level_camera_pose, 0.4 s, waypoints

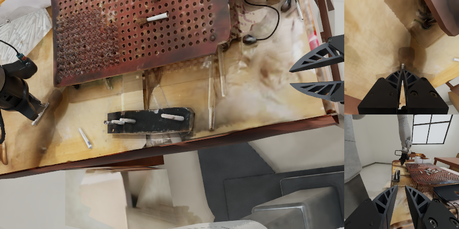R -106 568 101, -98 21 -2, -2 1 100, 17. L -694 694 102, -16 97 -19, 77 0 -64, 5. Camera 709, -46 88 9, 89 47 0
R473642275402521498498501600017 L326674276484597481577500436005

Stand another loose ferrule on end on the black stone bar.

R474642276402521498498501600018 L326659278484597481576500435002
